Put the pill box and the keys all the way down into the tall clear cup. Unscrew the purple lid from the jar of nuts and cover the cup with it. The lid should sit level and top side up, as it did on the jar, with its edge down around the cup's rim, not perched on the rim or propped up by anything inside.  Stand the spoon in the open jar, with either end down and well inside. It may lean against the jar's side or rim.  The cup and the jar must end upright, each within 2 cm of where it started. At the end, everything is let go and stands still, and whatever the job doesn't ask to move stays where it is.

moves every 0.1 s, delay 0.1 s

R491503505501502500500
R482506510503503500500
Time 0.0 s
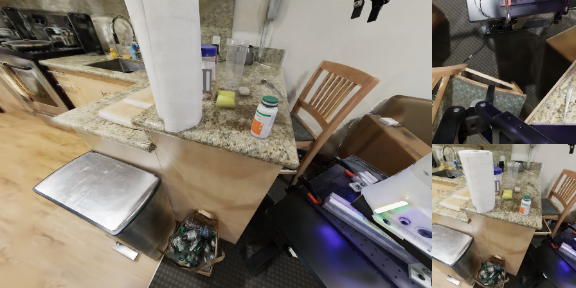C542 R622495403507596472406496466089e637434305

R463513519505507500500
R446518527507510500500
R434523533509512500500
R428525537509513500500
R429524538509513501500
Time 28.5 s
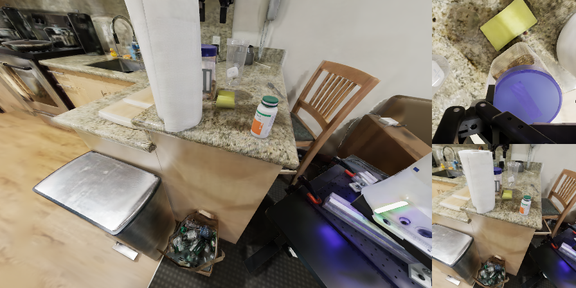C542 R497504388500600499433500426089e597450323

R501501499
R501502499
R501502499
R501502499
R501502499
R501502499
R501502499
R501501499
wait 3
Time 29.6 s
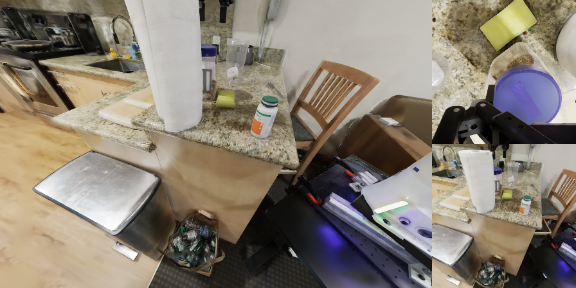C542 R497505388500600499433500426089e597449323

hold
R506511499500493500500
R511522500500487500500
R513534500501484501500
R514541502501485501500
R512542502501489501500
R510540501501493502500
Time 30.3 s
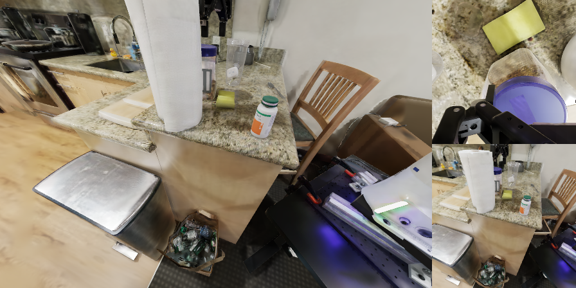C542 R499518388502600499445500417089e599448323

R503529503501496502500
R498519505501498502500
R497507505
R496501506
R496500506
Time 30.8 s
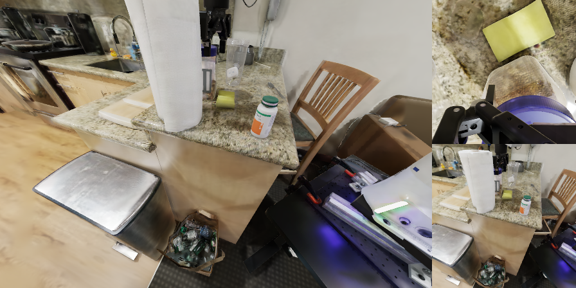C542 R500525388503600499446501416089e599448322

R496500505
R496500505
R496500505
R497500504
R498500503
hold
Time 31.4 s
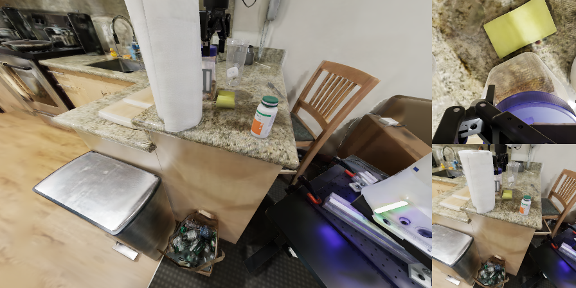C542 R499525389501600500447501415089e599448322

hold
hold
hold
hold
hold
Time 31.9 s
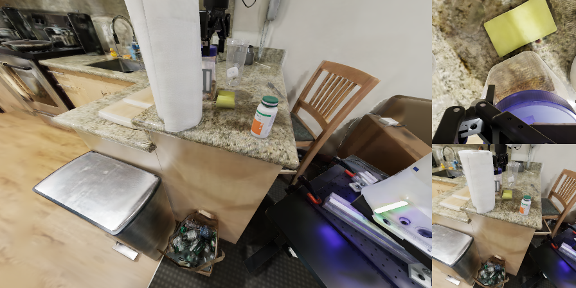C542 R499525389501600500447500415089e599448323

hold
R497500502
R495500504
R493500504
R492499505
R493498504
R494497504
R495497503500500500495
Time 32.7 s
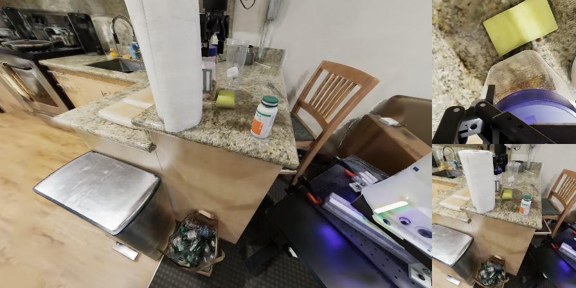C542 R498526389500600500447500415089e599449323

R495497503500500500495
R496497502
R497497502
R498498501
hold
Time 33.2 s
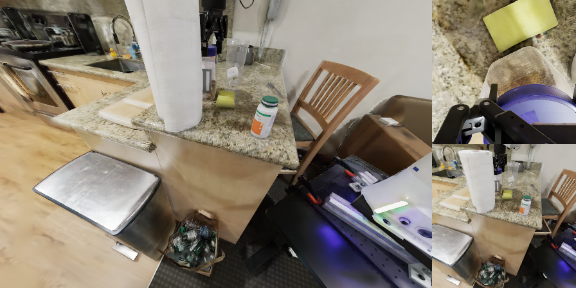C542 R497525390499600500447500415084e598449324

hold
R502499498
R502499498
R502499498
R502500499500500500494
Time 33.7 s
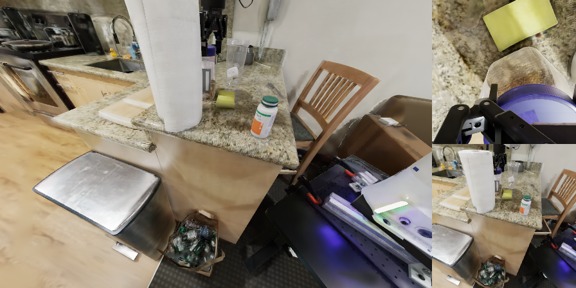C542 R497525390500600500447500415084e598450324

R501500499500500500494
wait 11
R502501499
hold
hold
R502501499
hold
hold
R501511499
R500521500
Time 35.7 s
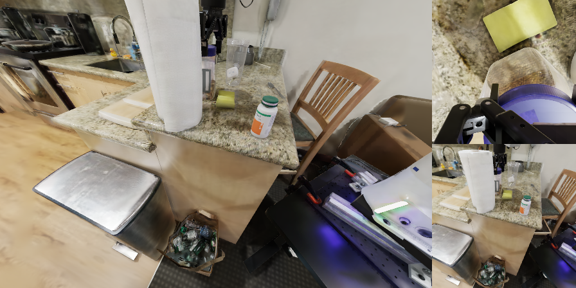C542 R497525390500600500447500415082e598449324

R500521501500498500490
R501520502500496500490
R502520504499492499490
R503520506499489499490
R503520508499485499490
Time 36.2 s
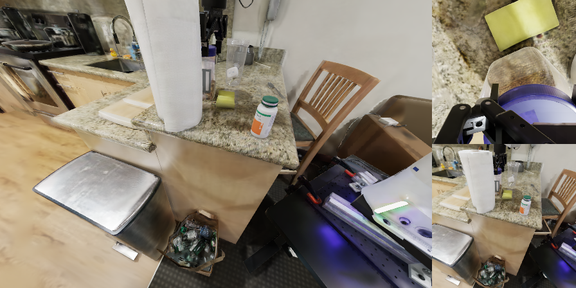C542 R498525391499600501454500411082e599449324

R504520510499483499490
R504520514499477499490
R504520517499472499490
R502519520499465499490
R500518522499460499490
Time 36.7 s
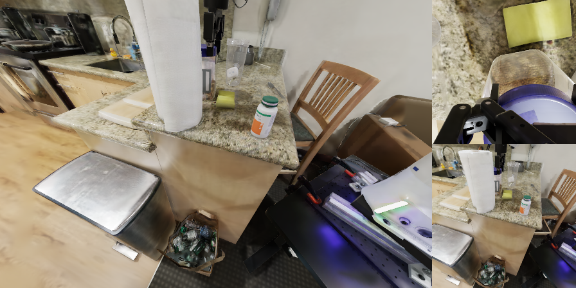C542 R499525394499600501480501402081e599449325

R497516524499456498490
R493514525499455498490
R488512524499454498490
R486510524498454498490
R484507526499454498490
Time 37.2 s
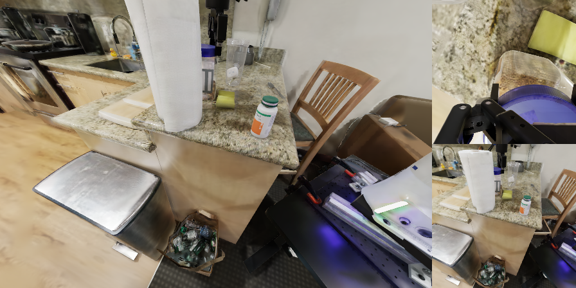C542 R499525399500600501542501409081e598452329

R482505527499454499490
R480505526498454499490
R478505525498454499490
R480505522498460500490
R482505519498466500490
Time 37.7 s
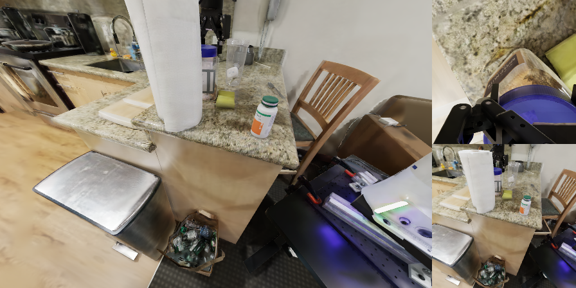C542 R495525404501600502582500443081e594458334

R487504515498478501490
R492503512498488501490
R495499511498495501490
R496495510
R496492510
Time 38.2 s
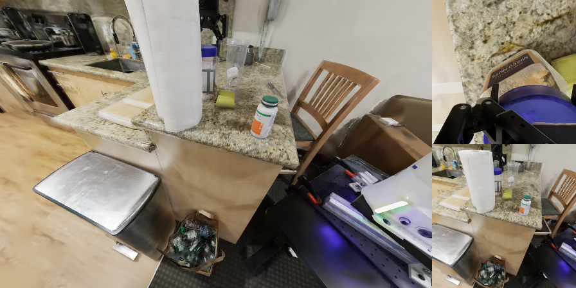C542 R493524405501600501592499460081e592461336

R496490510
R496491510
R496493510
R496496510
R496497510
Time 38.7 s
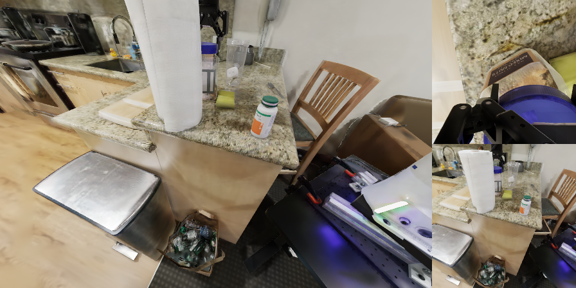C542 R493522405502600501592499460081e591462337

R496498510
R496497510
R495496510
R496494510
R496491508
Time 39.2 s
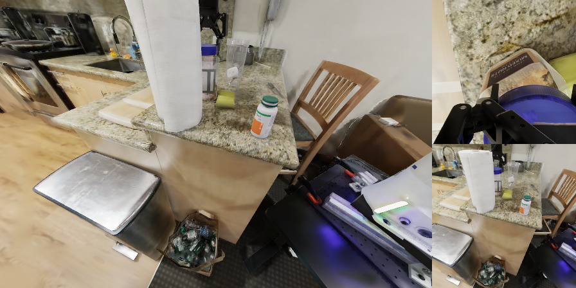C542 R493524406502600499592498460081e590464338

R497491505
R498493501
R498497499
R499500498
R500501498
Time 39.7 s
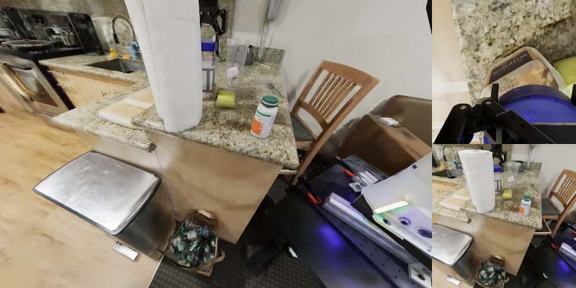C542 R492521408500600500591500459081e590465339

R500502498
R500501498
R500501498
R500501498
R500501498
R500501498
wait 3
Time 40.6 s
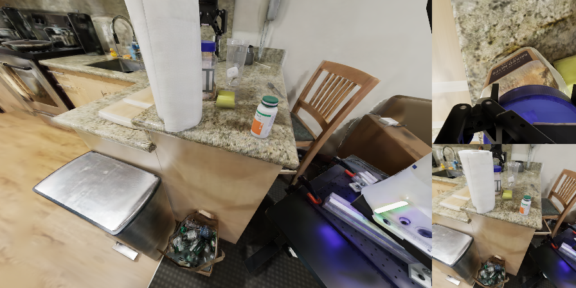C542 R491522407500600500592499460081e590465339

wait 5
R501488501
R501478501
R514470509500508500490
R527465518500514500490
R548469531500525500490
R564473540499532500490
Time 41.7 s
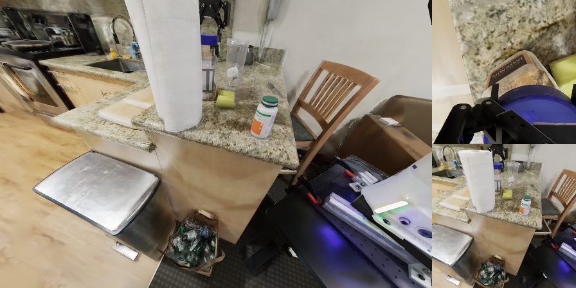C542 R497514412501600502587501450081e592463339

R574479543497537501490
R579482542497539501490
R577488538497543501490
R572492534497546501490
R558500526497545501490
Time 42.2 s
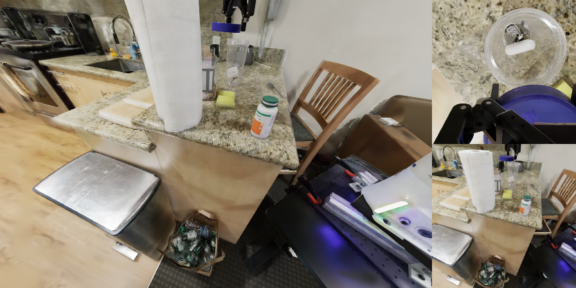C542 R528508433502600502547501412081e603457341

R545506520498542502490
R526513510499530502490
R512518503499520502490
R503514498499511503490
R498508495499506503490
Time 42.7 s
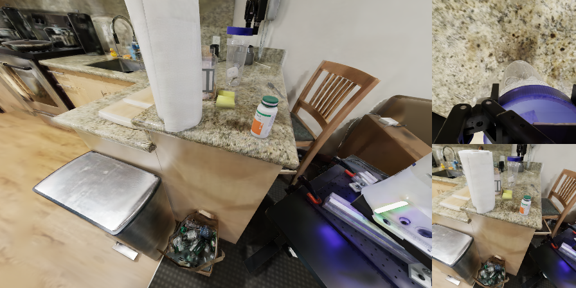C542 R538512438503600500517500402081e607455341

R498501496500503503490
R498497496500502503490
R498496497500501503490
R497497497
R498498498
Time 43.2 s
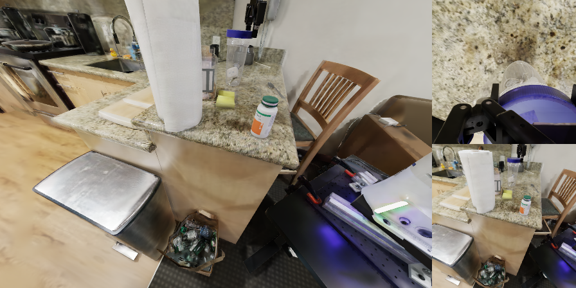C542 R538513438502600500516500401081e608454340

hold
hold
hold
hold
hold
